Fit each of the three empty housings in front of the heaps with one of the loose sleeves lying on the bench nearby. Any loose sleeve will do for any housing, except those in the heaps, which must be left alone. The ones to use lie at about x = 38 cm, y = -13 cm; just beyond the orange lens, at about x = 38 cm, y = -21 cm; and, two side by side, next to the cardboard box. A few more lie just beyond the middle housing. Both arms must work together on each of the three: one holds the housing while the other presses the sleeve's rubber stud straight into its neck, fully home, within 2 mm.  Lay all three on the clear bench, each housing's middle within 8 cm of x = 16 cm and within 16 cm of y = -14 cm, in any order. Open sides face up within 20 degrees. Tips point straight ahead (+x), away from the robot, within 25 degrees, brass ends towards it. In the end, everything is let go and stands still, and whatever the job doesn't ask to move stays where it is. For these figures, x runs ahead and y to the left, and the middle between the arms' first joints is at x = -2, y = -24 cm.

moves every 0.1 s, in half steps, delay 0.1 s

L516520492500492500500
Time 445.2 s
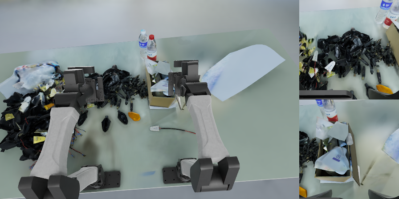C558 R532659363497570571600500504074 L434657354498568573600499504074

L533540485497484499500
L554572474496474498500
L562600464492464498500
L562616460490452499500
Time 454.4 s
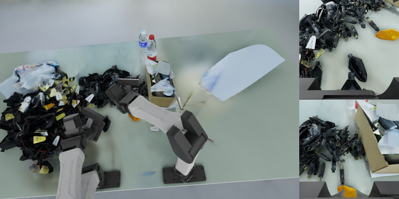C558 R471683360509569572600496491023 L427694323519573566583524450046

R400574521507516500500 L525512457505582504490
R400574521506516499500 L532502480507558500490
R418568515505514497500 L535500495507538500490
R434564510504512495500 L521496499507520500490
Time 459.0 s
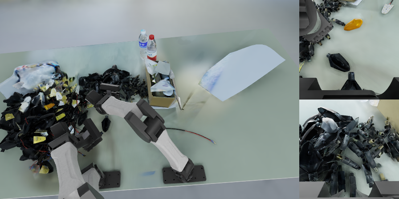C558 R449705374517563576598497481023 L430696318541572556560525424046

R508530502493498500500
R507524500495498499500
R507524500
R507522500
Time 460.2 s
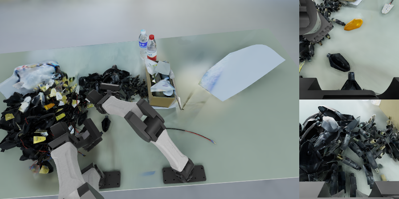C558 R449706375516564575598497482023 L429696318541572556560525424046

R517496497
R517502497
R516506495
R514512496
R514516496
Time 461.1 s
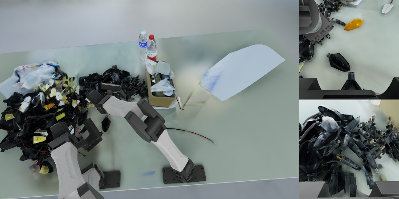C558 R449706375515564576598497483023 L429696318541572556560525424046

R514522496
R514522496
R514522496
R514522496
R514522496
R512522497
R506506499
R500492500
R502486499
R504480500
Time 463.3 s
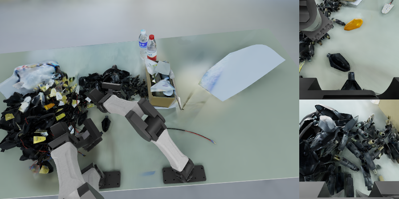C558 R451707375517566573598495482023 L429696318541572556560525424046

R497480499
R492482502503500505500
R491486505503500505500
R493494504
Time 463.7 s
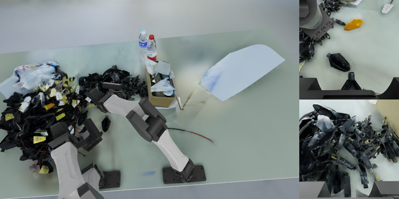C558 R452705374517566573598495482023 L429696318541572556560525424046

R493498504
R493498504
R493498504
R493498504
R493498504
R495498503
R496498505
R496498505
R495498503
R495498503
R495498503
R495498503
R495498503
R495500499501496502500
R494500494501494502500
R494504487501490502505
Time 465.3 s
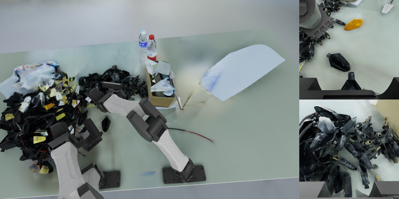C558 R451704374516566574598497482023 L429696318541572556560525424046

R499506479499486498505
R502510476500486496506
R498510478500486496500
R496510482500490496500
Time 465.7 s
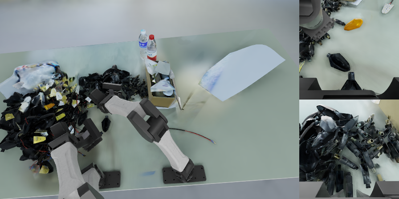C558 R451705373512566574599498485026 L429696318541572556560525424046

R498514482500492496500
R502514485499492494500
R505520485499494494500
R507520484498494492500
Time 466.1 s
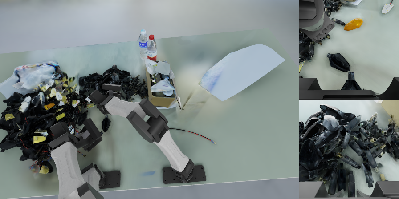C558 R450706373511565575599500486026 L429696318541572556560525424046

R507522484498494492500
R507524484498494492500
R508528483496494490500
R510526482496494490500
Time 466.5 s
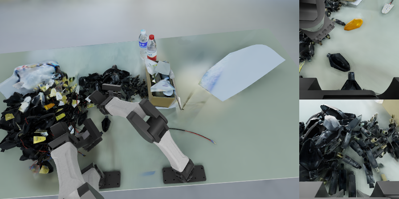C558 R449706374510565576599501486026 L429696318541572556560525424046

R510524482495494491500
R510526482495494491500
R510524482495494491500
R510522482496494490500
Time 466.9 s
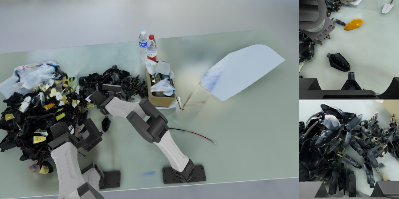C558 R449707374510565575599501486026 L429696318541572556560525424046

R510522482496496490500
R509518485496496490500
R511516487496498490500
R511512491496498493500
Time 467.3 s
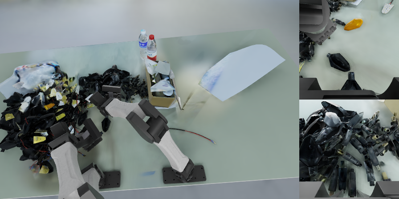C558 R449708372509565575599499489026 L429696318541572556560525424046

R511510495497500495500
R509508499
R505502501
R505502501
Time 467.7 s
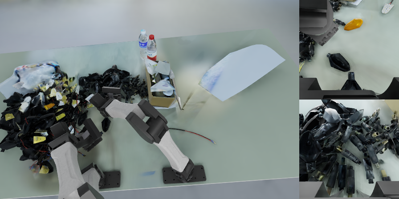C558 R450709371510566575599497489026 L429696318541572556560525424046

R505502501
R503502501
R503502501
R505502501
R508500505
R510500508499500498496
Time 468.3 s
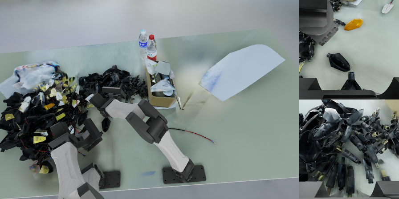C558 R450709371510566575599497489026 L429696318541572556560525424046

R512500512
R513500518
R514500522
R508500516
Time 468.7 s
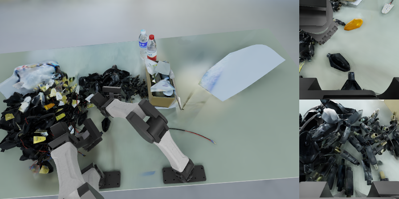C558 R452709372511566574599496489021 L429696318541572556560525424046

R503500517
R498500515
R497500514
R497500514
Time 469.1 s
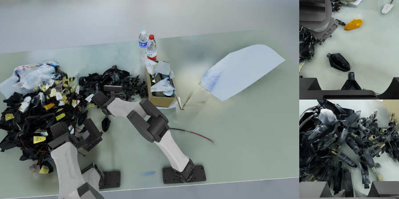C558 R453709373511566574599495489021 L429696318541572556560525424046

R494500513
R493498511
R493498511
R493498511
R493498511
R493498511
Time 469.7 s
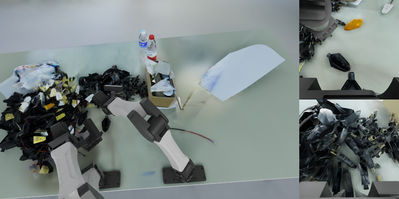C558 R453709374511567574599495489021 L429696318541572556560525424046

R492498510
R491502505
R494504501
R496506500
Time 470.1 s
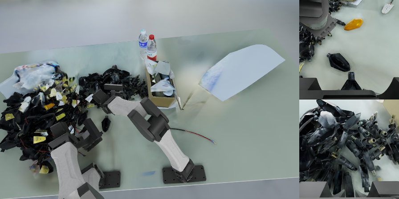C558 R453709375511566574599496489021 L429696318541572556560525424046

R496504500
R496500500
hold
hold
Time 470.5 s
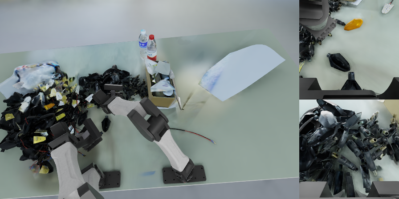C558 R452709375510566574599496489021 L429696318541572556560525424046

hold
R499500498500500500496
hold
hold
hold
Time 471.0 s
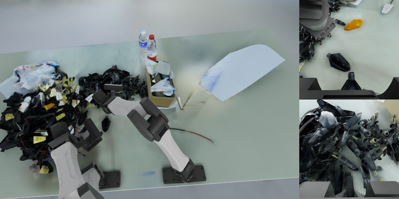C558 R452709375510566574599497489016 L429696318541572556560525424046

hold
hold
R502500499500500500494
R502500499500500500494
R502500499500500500491
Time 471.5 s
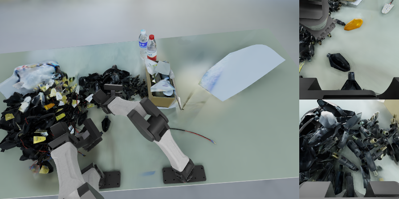C558 R452709375510566574599497489015 L429696318541572556560525424046

R502500499500500500492
R502500499500500500493
R502500499500500500493
hold
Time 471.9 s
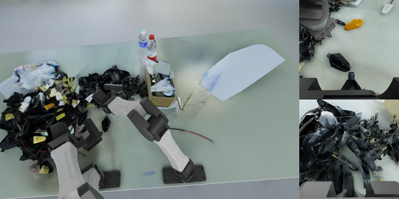C558 R452709375510566574599497489014 L429696318541572556560525424046

R502500499500500500487
hold
R500484493 L516500507500508500490
R500466488 L533500515500516500490
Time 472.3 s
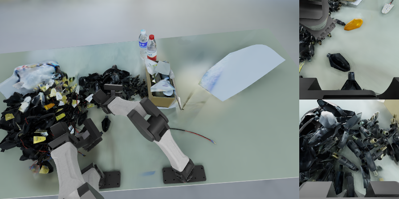C558 R452709375510566574599497489014 L430696318541572555559525423046

R506448475499484503490 L552500524500526500490
R510430463499470503490 L558500530501528502490
R517422447499442505490 L550498533503526501490
R512416446501418513490 L541496533504520502490
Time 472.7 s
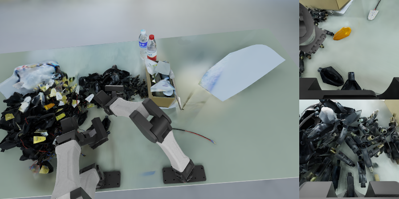C558 R456707369504569572600494500014 L441696320552572545543523413046

R505422447502400518490 L519494528504508502490
R504430453501390521490 L505490523507502503490
R500436453502384522490 L493490519505496501490
R498444443501378521490 L492492514
